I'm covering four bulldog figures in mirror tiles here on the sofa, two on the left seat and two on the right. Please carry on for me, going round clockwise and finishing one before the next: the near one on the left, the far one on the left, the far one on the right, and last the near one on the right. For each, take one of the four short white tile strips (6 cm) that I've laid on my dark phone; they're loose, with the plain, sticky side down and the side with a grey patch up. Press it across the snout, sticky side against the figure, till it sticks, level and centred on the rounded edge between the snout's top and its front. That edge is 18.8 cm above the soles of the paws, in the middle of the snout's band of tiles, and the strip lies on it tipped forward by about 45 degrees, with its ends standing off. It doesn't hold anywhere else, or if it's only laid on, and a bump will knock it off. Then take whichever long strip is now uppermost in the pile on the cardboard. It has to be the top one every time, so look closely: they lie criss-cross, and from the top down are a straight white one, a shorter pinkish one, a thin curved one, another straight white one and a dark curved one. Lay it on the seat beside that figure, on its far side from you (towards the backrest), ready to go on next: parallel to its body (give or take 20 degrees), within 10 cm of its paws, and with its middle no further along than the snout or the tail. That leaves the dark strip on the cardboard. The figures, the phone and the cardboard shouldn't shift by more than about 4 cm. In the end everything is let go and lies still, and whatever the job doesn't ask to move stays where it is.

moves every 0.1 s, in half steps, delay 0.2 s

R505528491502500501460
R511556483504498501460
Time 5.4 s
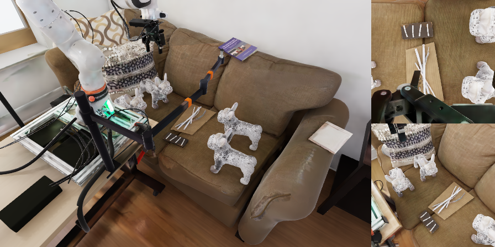C546 R459654534503597474420518557088e377544472

R516582474506498502460
R516576474504498501460
R519578469504496501460
R524580470504494498468
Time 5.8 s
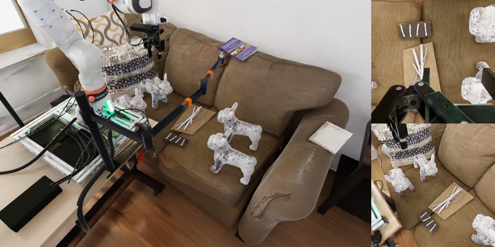C546 R459661532502597476420516558062e379543474

R526586467506494499477
R521572471504494498486
R521576471504494498500
R522578469504494498500
